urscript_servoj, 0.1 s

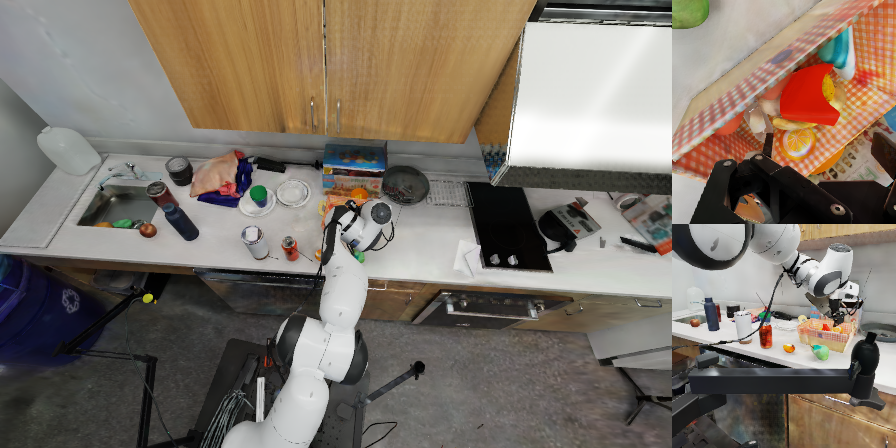R joints -12 44 18 -75 13 144 10, 851 56 329, 44 33 -84, 24 85 46, 88. Camera 188 -96 1340, 49 18 -85, 36 -93 1
servoj([-0.2173, 0.7629, 0.3125, -1.3034, 0.2266, 2.5131, 0.1772])
rq_move(0)

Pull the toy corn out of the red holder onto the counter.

servoj([-0.2039, 0.8037, 0.3024, -1.2606, 0.2258, 2.5298, 0.1667])
